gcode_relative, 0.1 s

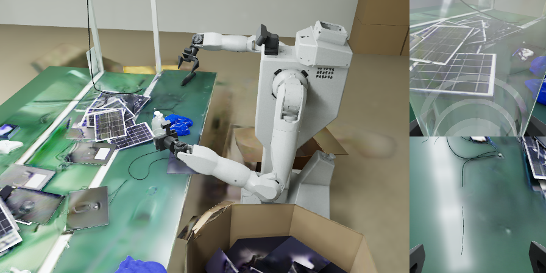R 600 -467 169, 27 70 -66, 96 -23 15, 89. L 598 226 122, 66 -74 -16, -74 -67 1, 68. Camera 178 1639 1114, 12 -82 -56, -99 -14 0

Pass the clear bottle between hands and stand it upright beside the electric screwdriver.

T1 G91 G1 X-0.7 Y14.0 Z1.1 A3.5 B0.3 C0.7 S90.0
T2 G91 G1 X0.5 Y-27.5 Z-0.4 A0.0 B0.0 C-1.9 S27.8
